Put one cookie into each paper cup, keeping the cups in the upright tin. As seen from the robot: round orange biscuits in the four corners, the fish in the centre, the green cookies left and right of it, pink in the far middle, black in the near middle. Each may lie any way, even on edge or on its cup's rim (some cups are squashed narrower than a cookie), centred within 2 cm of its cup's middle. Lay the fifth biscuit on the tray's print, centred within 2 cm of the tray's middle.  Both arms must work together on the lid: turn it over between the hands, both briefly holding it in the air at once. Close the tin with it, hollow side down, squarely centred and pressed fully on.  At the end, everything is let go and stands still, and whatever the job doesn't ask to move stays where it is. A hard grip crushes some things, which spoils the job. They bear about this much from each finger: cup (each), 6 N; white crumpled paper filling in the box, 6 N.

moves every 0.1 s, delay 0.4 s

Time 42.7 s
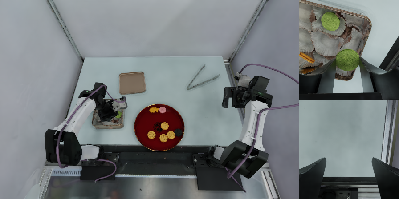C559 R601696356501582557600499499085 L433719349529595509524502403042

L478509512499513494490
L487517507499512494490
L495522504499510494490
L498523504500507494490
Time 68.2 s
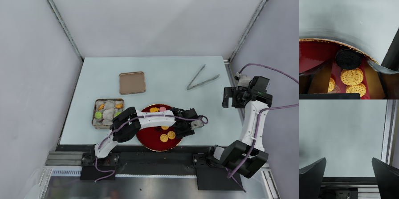C559 R601696356501582557600499499085 L538740330534594507518500402057

L499501499499501500477
L499501499500501500483
L500501499500501500489
L499501499500501500489
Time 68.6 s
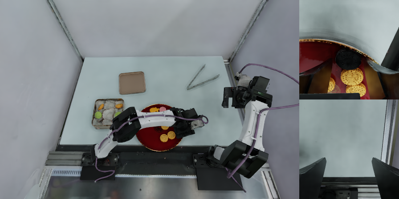C559 R601696356501582557600499499085 L538740330534594507518500402052

L499501500499500500489
L496478501500498500490
L494455503500495500490
L476445505500491500490
L459439509500486498490
L445451510500483498490
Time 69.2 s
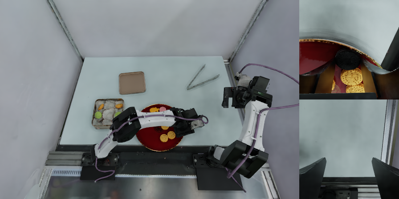C559 R601696356501582557600499499085 L538740330534594507518500402046

L440465512500481499490
L444482512501482500490
L461494508501486501490
L463496508501486500490
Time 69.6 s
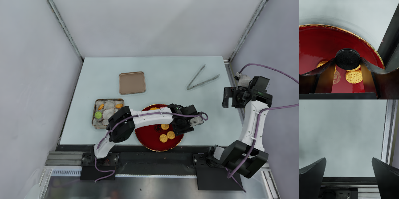C559 R601696356501582557600499499085 L531727331534594507525499403046

L464492510502485498490
L455489512502483497490
L467486513503485497490
L469486513504485496490
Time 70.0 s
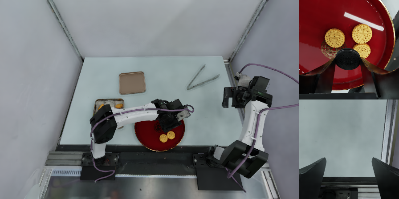C559 R601696356501582557600499499085 L515725333529595511538499408046

L466490511503484497490
L454494509502482499490
L464492510503484499490
L465490511503484498490
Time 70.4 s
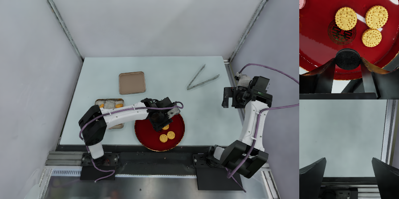C559 R601696356501582557600499499085 L504722335529595515550498413046

L462493509502484499490
L451497509501481500490
L461496508502484500490
L461494507502485500490
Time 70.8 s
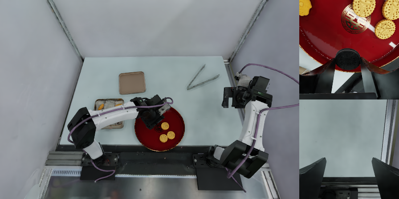C559 R601696356501582557600499499085 L495721337528594519560499420046

L460496505501485500490
L450498506500482501490
L459498504500485501490
L460497503501486501490
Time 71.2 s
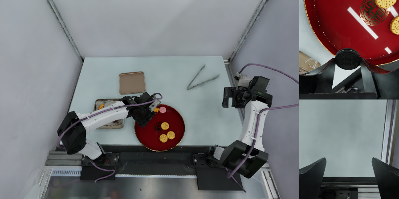C559 R601696356501582557600499499085 L484719340526594524570498429046

L459498503500486502490
L450499504500483502490
L460499503500487502490
L460499501500489502490
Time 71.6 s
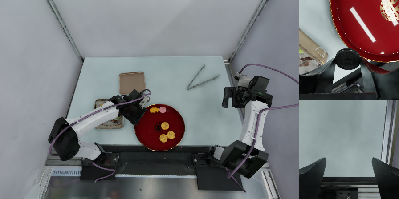C559 R601696356501582557600499499085 L473718342523593527579498439046

L459500500499490502490
L450500502499488502490
L461500500499491502490
L464501498499494501490
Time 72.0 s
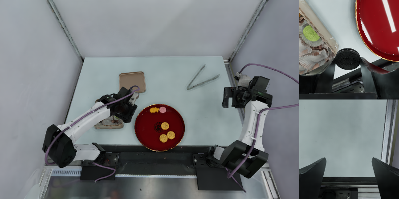C559 R601696356501582557600499499085 L462717345519593531587498452046

L463504498498495501490
L455506499498493501490
L465505498499495501490
L477516496499498500490
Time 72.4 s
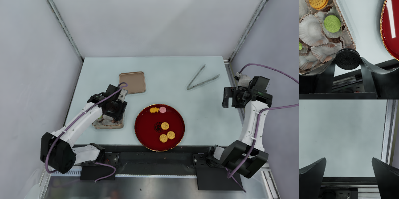C559 R601696356501582557600499499085 L449716348513593534593500464046

L486525495499500499490
L487531497
L487527503501498499490
L492518507503499499490
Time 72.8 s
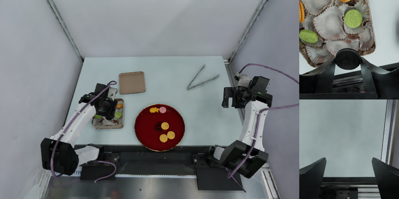C559 R601696356501582557600499499085 L437717349509594534596501473046

L497516508503500499490
L499515506503501499490
L500515504
L500514502
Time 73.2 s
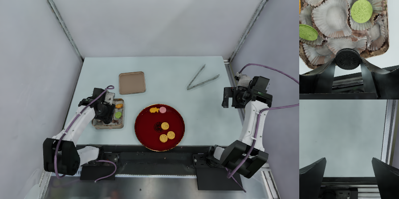C559 R601696356501582557600499499085 L433725347508595531597500475046

L500513503
L500513502
L500514502
L500511502
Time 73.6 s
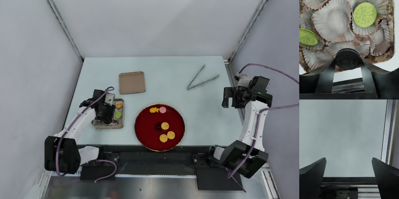C559 R601696356501582557600499499085 L433729348508594533597501475046

L500508502
L500505502
L500504501
L500505499
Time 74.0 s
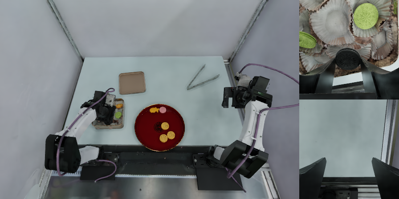C559 R601696356501582557600499499085 L433732348508594533597501475046

L500504499
L500502500
hold
hold
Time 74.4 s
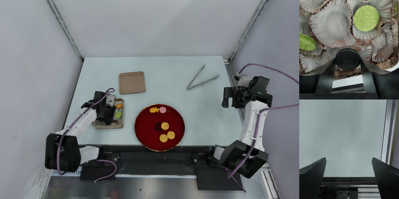C559 R601696356501582557600499499085 L433733348508594533597500474046

hold
hold
hold
L500499499499500500516
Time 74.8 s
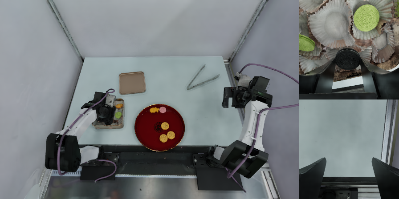C559 R601696356501582557600499499085 L433733349509594534597500474046

L500498499500500500516
L504475499500501500514
L507453499500502500500
L522449499500505500500
L534456497501506500500
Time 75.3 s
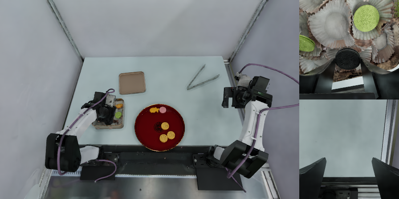C559 R601696356501582557600499499085 L433733348509594533597500474060

L542475488497507500500
L541491484495504501500
L540496490497502502500
L542499494499502502500
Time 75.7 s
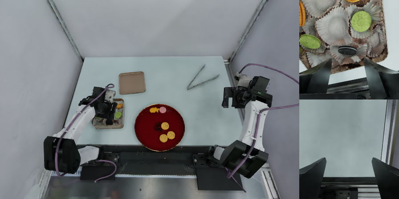C559 R601696356501582557600499499085 L440720351514592536594499466060

L530498498
L530496502502500501500
L534495505504501501500
L543495506504504501500
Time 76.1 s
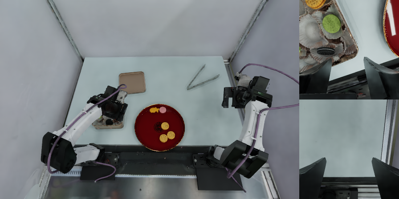C559 R601696356501582557600499499085 L454721345516594529590497457060

L537495505504503500500
L536495506505502499500
L537495506505502499500
L545495506505505499500
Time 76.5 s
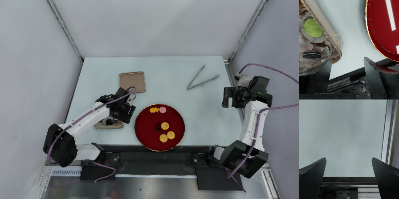C559 R601696356501582557600499499085 L463722344517595526588498452060

L538495505505504499500
L538496505505504499500
L539495505505504499500
L547495505505505499500
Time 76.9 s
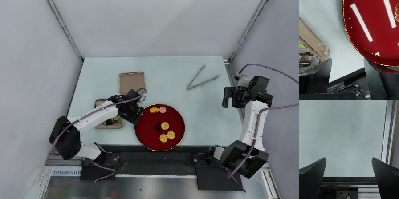C559 R601696356501582557600499499085 L474723343519595525584498445060

L539496504504504499500
L537496504504503499500
L539495504504503499500
L547495503504505499500
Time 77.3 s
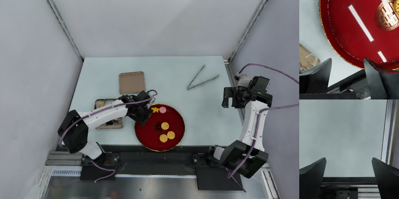C559 R601696356501582557600499499085 L487724343522595523578498437060

L539496501504504499500
L537498500503504499500
L538499500503503499500
L547499501503504499500
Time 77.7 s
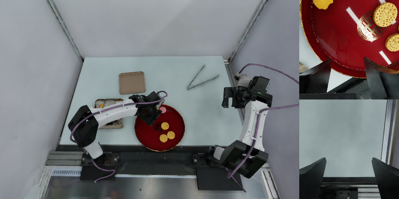C559 R601696356501582557600499499085 L497725343523595523574498433060

L537500498503503500500
L527509497503502500500
L518515499503501500500
L518519501503501499500
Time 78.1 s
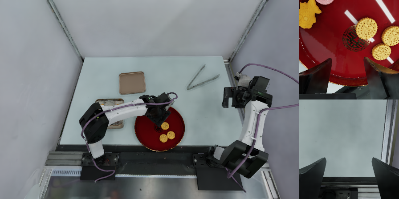C559 R601696356501582557600499499085 L510727343526594521569497428060

L519520501503501499500
L517516500503501499500
L513513500503500499500
L509510500503500499500
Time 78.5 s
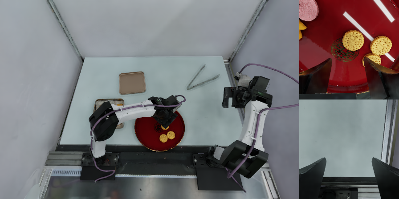C559 R601696356501582557600499499085 L515731342526594520567498426060

L506509500503499499500
L504510499
L502511498
L502512498
